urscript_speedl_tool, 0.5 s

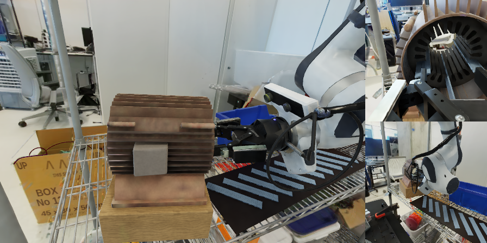R 65 195 330, -99 14 -9, -9 0 100, 68. Camera 365, 3 42 91, 100 -7 0

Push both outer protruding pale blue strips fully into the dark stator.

speedl(in_tool([-0.013, 0.001, -0.080, 0.02, 0.00, 0.34]), a=5)
rq_move(187)
